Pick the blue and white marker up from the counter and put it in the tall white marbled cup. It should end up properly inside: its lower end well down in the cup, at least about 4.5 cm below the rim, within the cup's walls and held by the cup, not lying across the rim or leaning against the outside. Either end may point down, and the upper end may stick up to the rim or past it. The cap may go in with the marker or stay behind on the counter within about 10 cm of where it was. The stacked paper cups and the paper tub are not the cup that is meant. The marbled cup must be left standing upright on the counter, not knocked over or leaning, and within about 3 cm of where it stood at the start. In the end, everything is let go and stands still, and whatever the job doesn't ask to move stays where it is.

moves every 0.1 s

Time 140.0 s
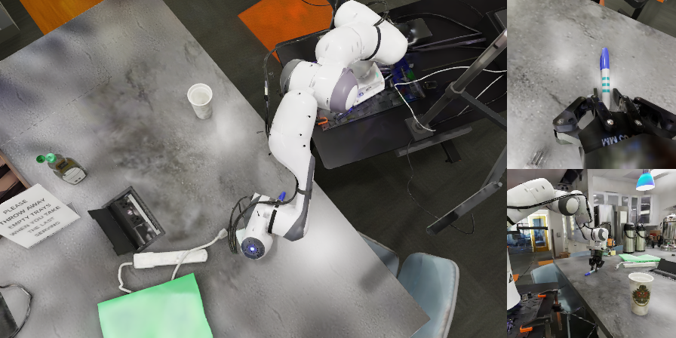C572 R523856319520588543590501457033e549739387

R503496501499500500461e499493503
R504497501499500500471
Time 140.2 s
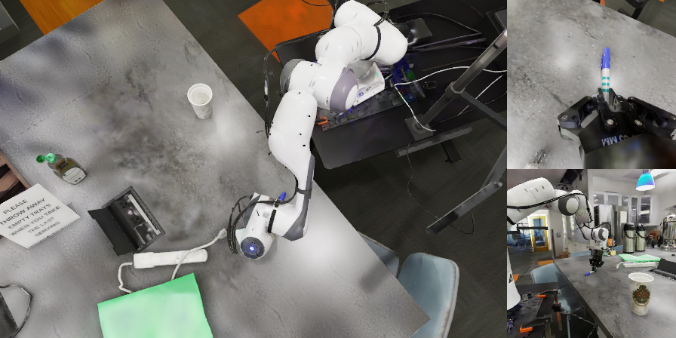C572 R523856319519588543591501458017e549739388

R505497501499500500481
R504497501500500500484
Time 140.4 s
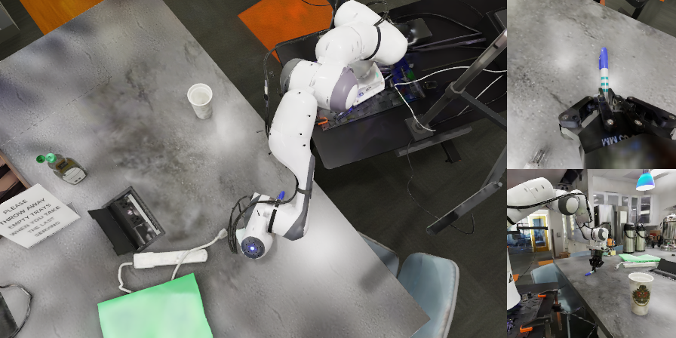C572 R523856319519588543591501458015e549738388

R504497502500501500484
R504497501500501500484
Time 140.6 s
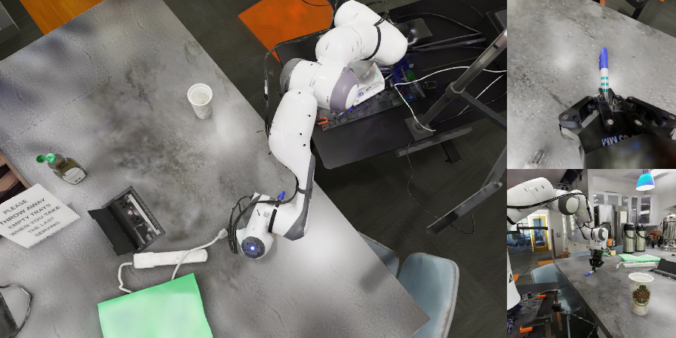C572 R523856319519588543591501458015e549738388

R503497501
R502497501
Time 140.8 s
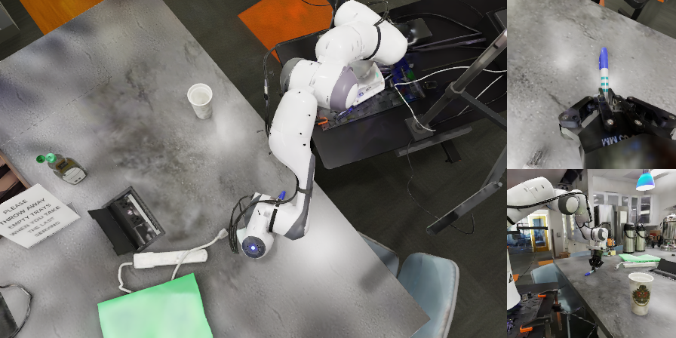C572 R524856319520588543591500458015e549738388

R501498501
R500498500
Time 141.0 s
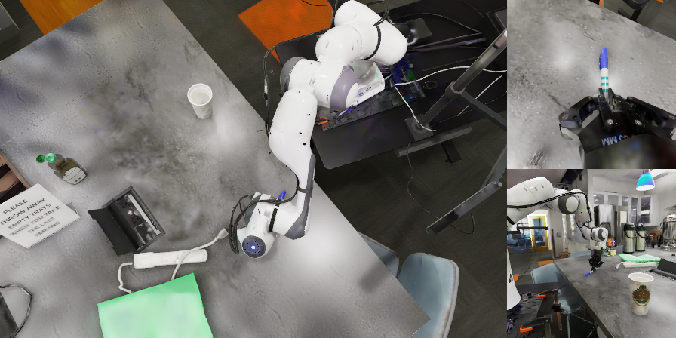C572 R524855319520588543591500458015e548737388

R499486500
R498474501499500500490
